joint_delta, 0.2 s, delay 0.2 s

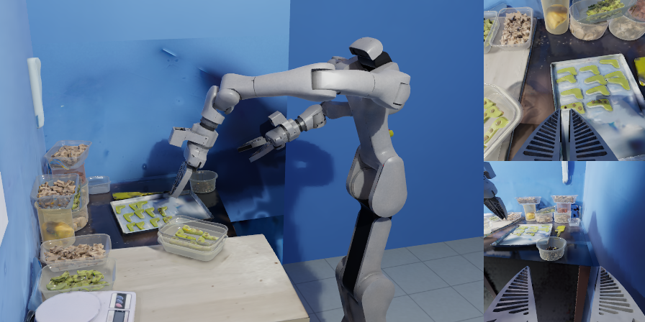R joints -144 4 9 -167 5 -25 7, 349 -256 101, 92 1 -38, 1 -100 -1, 119. L joints -36 20 115 -65 -153 40 46, 710 63 118, 45 -5 -89, -10 -99 0, 14. Camera 1050 1623 803, -32 -88 -34, -94 34 0

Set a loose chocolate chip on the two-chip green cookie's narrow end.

done
